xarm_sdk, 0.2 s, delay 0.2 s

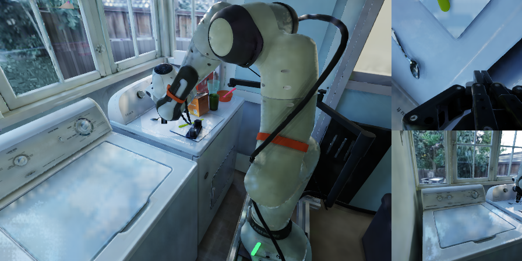R 560 -297 117, 29 -33 -90, -47 77 -43, 5. Camera 43 437 647, 35 -76 -55, -91 -42 0
arm.set_servo_cartesian([560.1, -296.5, 116.7, -154.6, 4.0, -147.0])
arm.set_gripper_position(52)

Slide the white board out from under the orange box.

arm.set_servo_cartesian([582.7, -354.6, 98.8, -157.9, 4.8, -152.7])
arm.set_gripper_position(8)
